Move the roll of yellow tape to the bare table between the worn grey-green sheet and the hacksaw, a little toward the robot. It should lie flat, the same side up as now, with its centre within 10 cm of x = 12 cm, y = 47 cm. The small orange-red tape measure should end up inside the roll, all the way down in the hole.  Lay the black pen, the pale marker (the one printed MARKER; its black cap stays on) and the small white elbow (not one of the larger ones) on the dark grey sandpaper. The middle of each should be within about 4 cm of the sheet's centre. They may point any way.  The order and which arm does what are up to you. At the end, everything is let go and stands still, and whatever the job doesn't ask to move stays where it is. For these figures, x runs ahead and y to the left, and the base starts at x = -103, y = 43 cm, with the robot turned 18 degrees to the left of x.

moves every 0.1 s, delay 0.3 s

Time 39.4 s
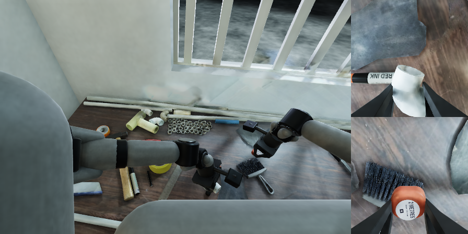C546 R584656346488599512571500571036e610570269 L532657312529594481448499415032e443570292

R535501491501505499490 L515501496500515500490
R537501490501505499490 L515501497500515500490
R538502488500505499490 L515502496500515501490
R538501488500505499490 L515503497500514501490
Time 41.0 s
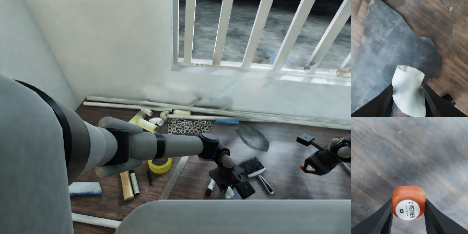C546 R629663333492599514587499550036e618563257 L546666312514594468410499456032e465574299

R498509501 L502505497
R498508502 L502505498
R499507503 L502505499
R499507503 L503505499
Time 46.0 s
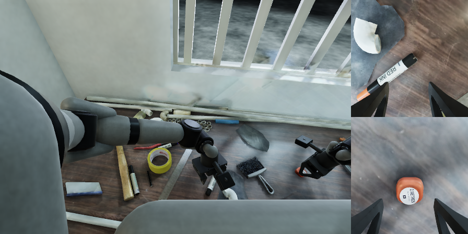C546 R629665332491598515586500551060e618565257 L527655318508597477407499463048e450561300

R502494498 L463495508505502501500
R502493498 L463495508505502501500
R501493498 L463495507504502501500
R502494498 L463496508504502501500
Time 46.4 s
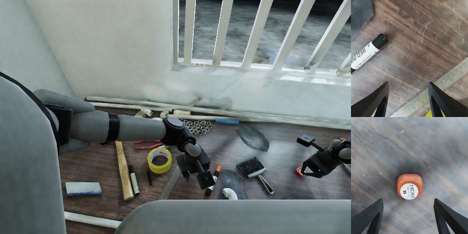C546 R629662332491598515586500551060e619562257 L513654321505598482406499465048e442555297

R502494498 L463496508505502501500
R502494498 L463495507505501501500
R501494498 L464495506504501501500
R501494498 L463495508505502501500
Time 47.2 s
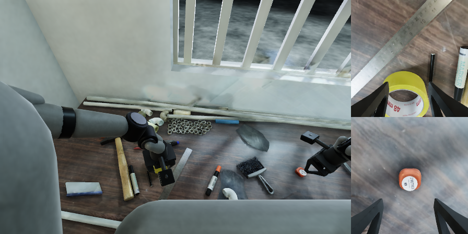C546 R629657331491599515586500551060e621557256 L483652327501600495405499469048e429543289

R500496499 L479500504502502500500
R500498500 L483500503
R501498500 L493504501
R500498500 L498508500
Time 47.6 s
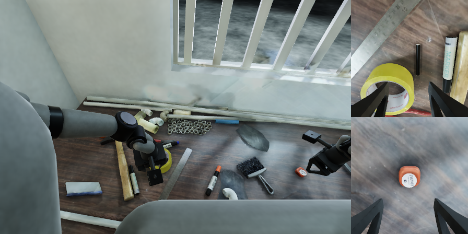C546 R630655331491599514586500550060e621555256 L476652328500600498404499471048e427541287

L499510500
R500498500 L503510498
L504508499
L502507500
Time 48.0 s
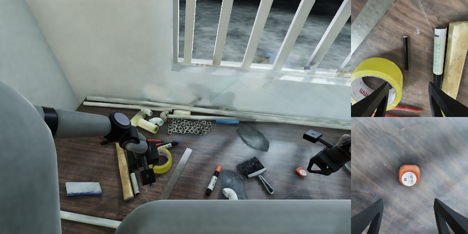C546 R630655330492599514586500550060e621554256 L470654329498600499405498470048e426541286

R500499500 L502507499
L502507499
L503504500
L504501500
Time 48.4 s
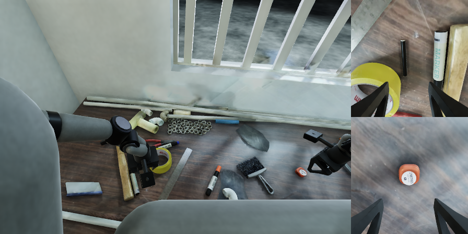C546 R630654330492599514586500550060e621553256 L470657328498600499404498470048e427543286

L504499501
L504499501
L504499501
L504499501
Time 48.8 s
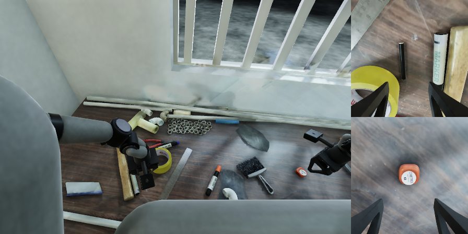C546 R630654330492599514586500550060e621553256 L470659328498600498404498471048e427544287

L503499501
hold
hold
hold
hold
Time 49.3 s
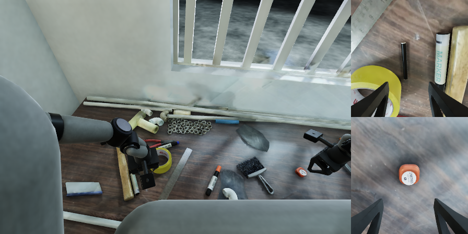C546 R630654330492599515586500550060e621553256 L470659328499600498404499471048e427544287

L505511496501498500482
L508520493501497500482
L509524490500497500489
L504515494
L499512498
L497513501
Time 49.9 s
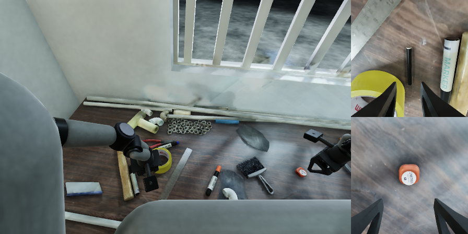C546 R630654330492599515586500550060e621553256 L473663327500600499405500469029e428547287

L498514500
L500512498
L500509500
L499508502
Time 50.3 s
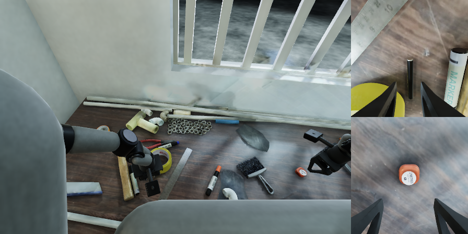C546 R630654330492599515586500550060e621553256 L473668326499600499405499469029e429551288

L499509502
L499509501
L499507500
L499503500
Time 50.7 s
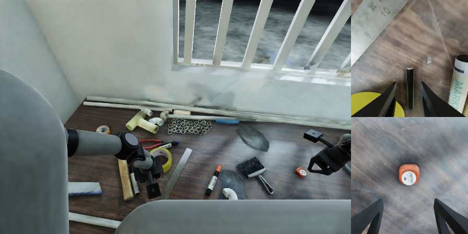C546 R630654330492599515586500550060e621553256 L474671325499600498405499469029e430553288

L499501502
L499501502
L499501502
L498501501
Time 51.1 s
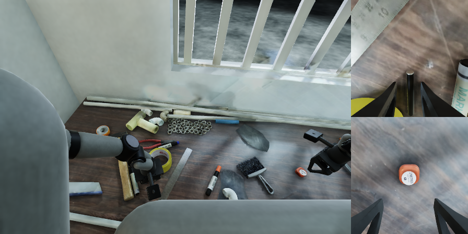C546 R630654330492599515586500550060e621553256 L474673325500600498405499469029e431555288

L498501501
hold
hold
L499500500500499500471
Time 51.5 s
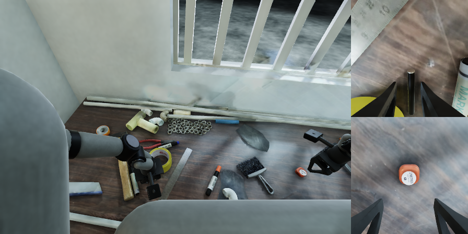C546 R630654330492599515586500550060e621553256 L474673325499600499405499469029e431555289

L499500500500499500471
L500500500500499500484
hold
hold
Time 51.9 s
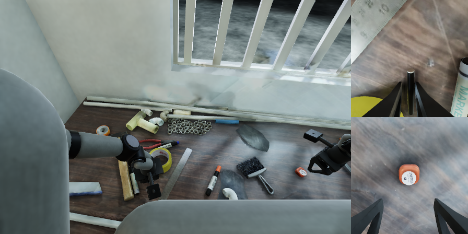C546 R630654330492599515586500550060e621553256 L474673326499600499405499468009e431555288

L500501499500500500494
L500501499500500500494
L500501499500500500494
L500486499
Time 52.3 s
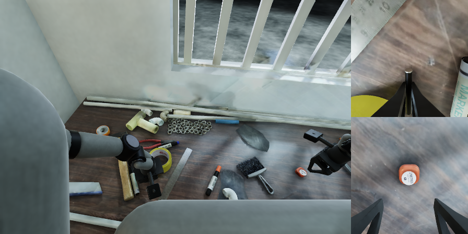C546 R630654330492599515586500550060e621553256 L474673326499600499405499468006e430554288

L500471499
L499460503
L493460506
L493476503
L495492500
L498500498
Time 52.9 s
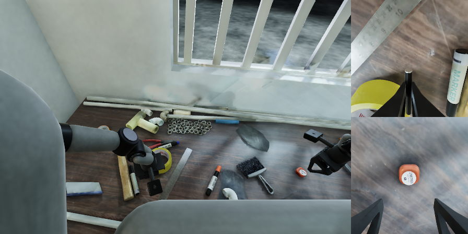C546 R630654330492599515586500550060e621553256 L476662326502600500405501468006e428549287

L498500497
L498500497
L497500497
L498500499
hold
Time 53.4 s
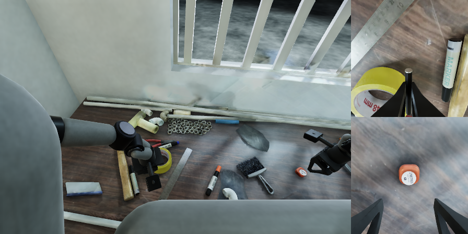C546 R630654330492599515586500550060e621553256 L475658327501600501405501468006e426545286

hold
hold
L514500497
L528500494
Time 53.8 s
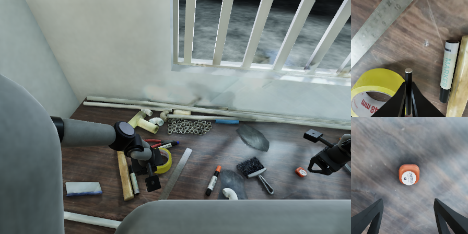C546 R630654330492599515586500550060e621553256 L474658327500600500405500467006e427545286

L539499493
L542499493
L538500492499502499494
L538500492
L539500493
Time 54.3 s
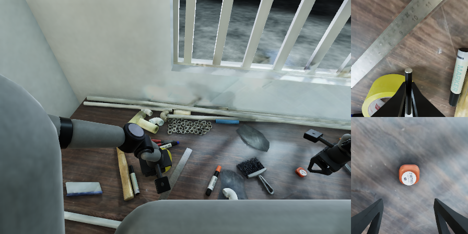C546 R630654330492599515586500550060e621553256 L483658325499600500406499467006e429547288

L540500492
L539500492
L539499492
L540499491500501499494
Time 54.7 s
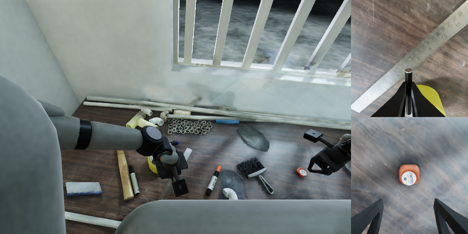C546 R630654330492599515586500550060e621553256 L496658323499600500405499468006e433551292

L540499491
L540499491
L539500492500502499494
L539500493
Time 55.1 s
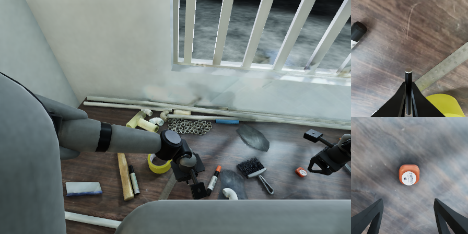C546 R630654330492599515586500550060e621553256 L510658320499600500405499469006e440556295

L537499494
L538498495
L539499495
L539499495501501500494
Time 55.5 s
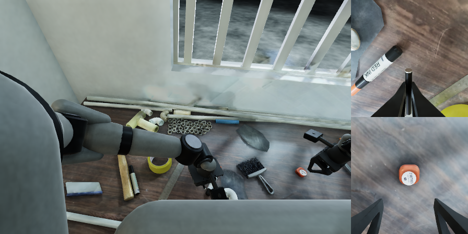C546 R630654330492599515586500550060e621553256 L525657316500600498405499470006e448561298

L539498495
L539498495
L539499495501501499494
L539502495
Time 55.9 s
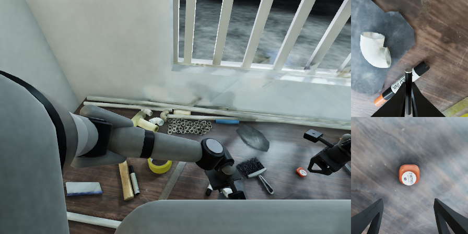C546 R630654330492599515586500550060e621553256 L538657313499600498404498471006e458566300

L538505495
L525503497
L516510499501501499494
L510517501
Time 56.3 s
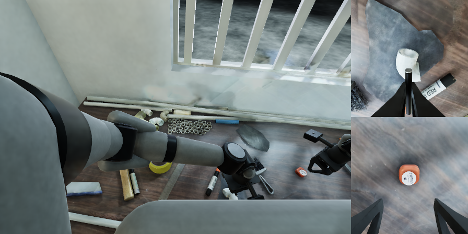C546 R630654330492599515586500550060e621553256 L552659310498600498404498472006e469571300

L510520501
L511514498501502498494
L510510499501502497494
L506509500
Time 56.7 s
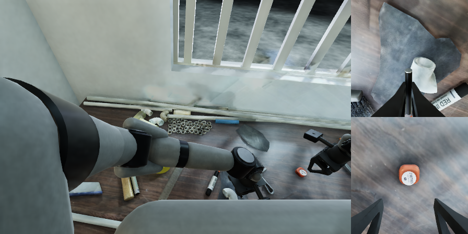C546 R630654330492599515586500550060e621553256 L556664310497600498404496471006e475574299

L504509501
L505507501
L506506501
L505507501
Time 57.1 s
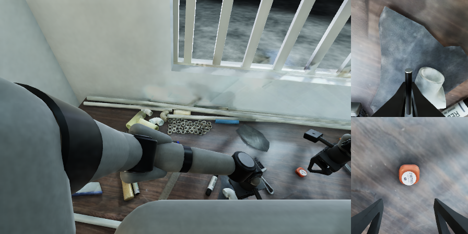C546 R630654330492599515586500550060e621553256 L557668310497600498404497471006e478577297

L505506501
L505503501
L505500501
L505499501
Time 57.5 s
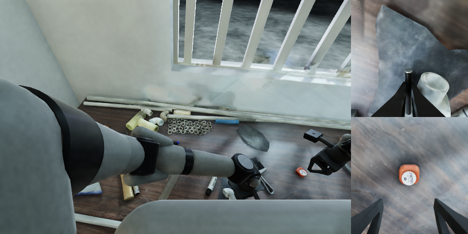C546 R630654330492599515586500550060e621553256 L557671310498600498404497471006e479578297

L505499501
L505500501
L505500502
L503500500
L501500501
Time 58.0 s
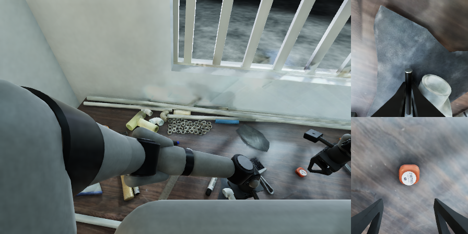C546 R630654330492599515586500550060e621553256 L557672310498600498404497471006e479578296

hold
hold
L501500500500500500514
L501500500500500500511
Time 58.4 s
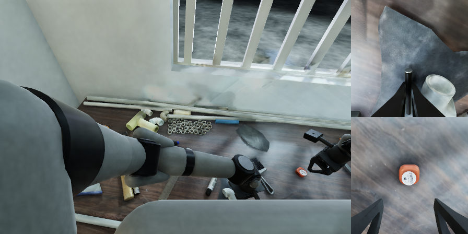C546 R630654330492599515586500550060e621553256 L558672310499600499404499472006e479578296

L500500500500500500509
hold
hold
hold
R485499503501498500500 L500489500
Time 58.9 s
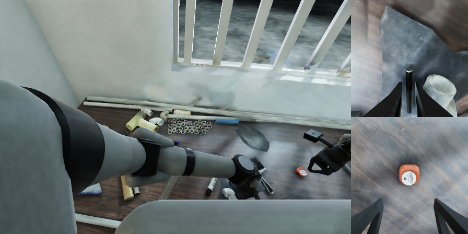C546 R630654330492599515586500550060e621553256 L558672310499600499404499472016e479578296

R471498506501495501500 L500477500
R463498507501493502500 L498470502
R465499506501494501500 L492472503
R465497509502494500500 L481480504500497502500
R464496510502493500500 L475483505500497502500
R464497510501493501500 L469489506499497503500
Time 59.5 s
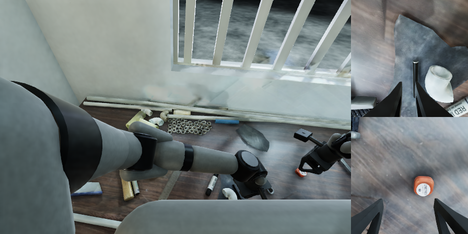C546 R620654332490598515583500556060e621554256 L561663309502600499403502475016e477575298

R464497510501493501500 L466494507499497503500
R463496510502493501500 L466497506499497502500
R461496509501493502500 L467498506
R462497509501494502500 L467499506
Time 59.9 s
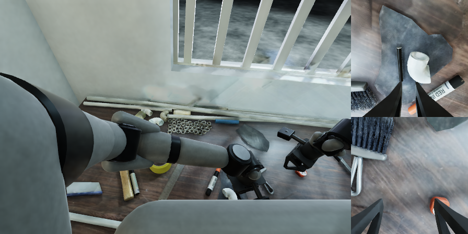C546 R606653334488598515577499563060e620558257 L553657310501600500404501474016e468570300

R463496510501494502500 L468499506
R462495510502493501500 L469498505
R462495509501493501500 L470498504500498500500
R461495510501493502500 L470498505
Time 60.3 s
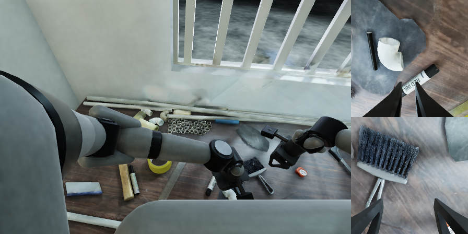C546 R592653337486598515571499570060e618563259 L540656312499600499404499471016e459566300

R462495511501493502500 L468499503
R462495511502493502500 L468499504499498501500
R462495510501493502500 L469499504
R463495509501493501500 L470498503
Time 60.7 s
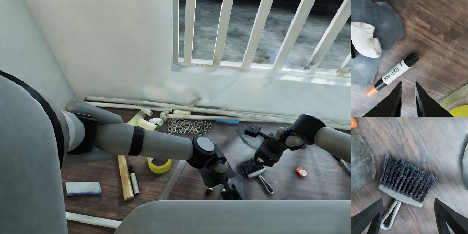C546 R578652340483597515564499576060e614568263 L529655315500600500405500470016e450562299

R464495510501494501500 L469498503
R465495510501494501500 L469498503499498500500
R464496510501493501500 L469498504
R463496510501493502500 L470498503
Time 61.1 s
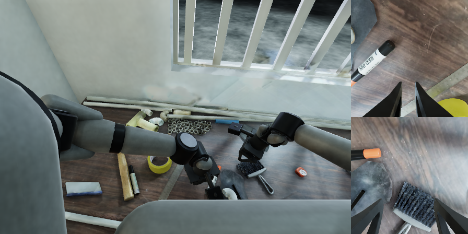C546 R563651343480597515557499582060e609572268 L518654316499600500405500469016e443557297

R463495510501494502500 L470498503500498501500
R464495509501494501500 L470498503
R463495509500493501500 L470497503
R463496509500493501500 L470497504499498500500
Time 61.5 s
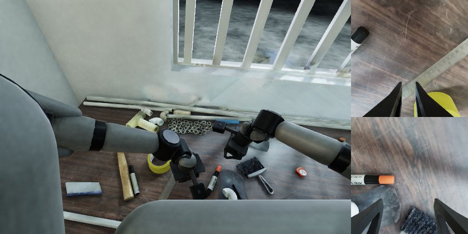C546 R549651346477596514549499587060e604575274 L506654318499600500405499468016e436552293

R464495511501493501500 L470497504
R463495509501493501500 L470498504
R463495509501493501500 L470497505
R462494509501493502500 L469497506500497500500
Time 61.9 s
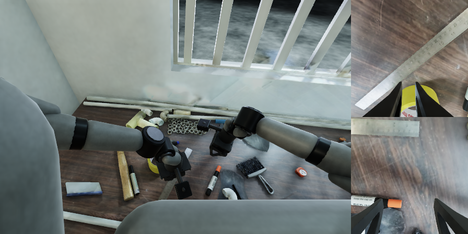C546 R535650349474596512541500591060e596576281 L495653319499600500406499467016e431547290

R461494509501493502500 L469497507
R461495509501493502500 L468498506
R461495508501492502500 L469498506
R462495508500492501500 L469497507
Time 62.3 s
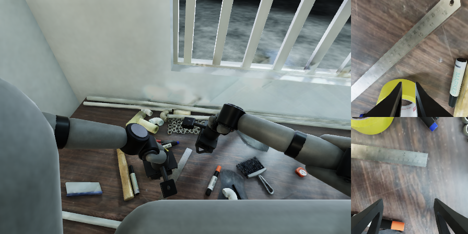C546 R521649351472595510533500594060e588577287 L485653320500600499406499466016e427543286

R462495508500493501500 L469496508501498501500
R460494509501493502500 L469496508502498501500
R460495508501492502500 L470497508
R475497504501495501500 L480498506
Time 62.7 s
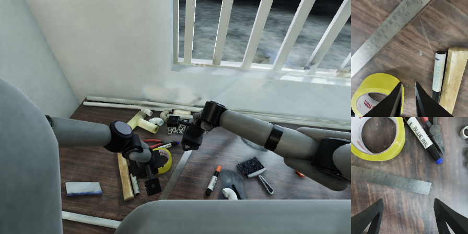C546 R507649354470595507524500597060e579577293 L473652321500600497406499465016e424539283

R479498504501496500500 L483501506501498500500
R480501504500496500500 L485503505
R478502504500495500500 L482504506
R482498502500496501500 L488503502
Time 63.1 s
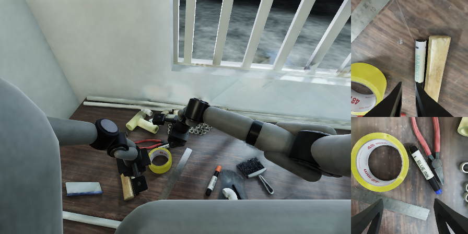C546 R495648357467594506517500599060e569577297 L464652322500600498407499464016e421537280

R490503502 L496506501
R494507502 L499508501
R496509501 L499510500
R496508500 L502508501
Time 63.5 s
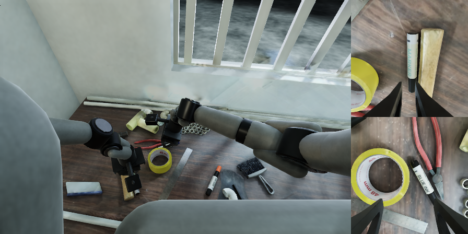C546 R488649358466594504512500599060e564577299 L459653324500600499407500463016e421537280

R494507500 L502506503
R495507501 L501506503
R496506501 L501506502
R495505501 L501506502
